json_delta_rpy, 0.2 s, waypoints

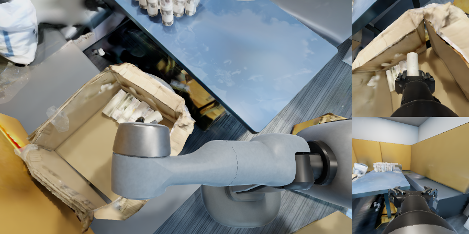R 305 -441 444, 89 39 -25, 41 -91 2, 103. L 215 614 176, 44 1 -90, -78 -49 -39, 50. Camera -23 470 1091, 28 0 -96, -1 -100 0

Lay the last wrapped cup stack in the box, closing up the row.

{"left": {"position": {"x": 6.1, "y": -1.3, "z": -47.8}, "rotation": {"roll": -5.1, "pitch": -1.9, "yaw": 10.5}, "grip": 0.09}}
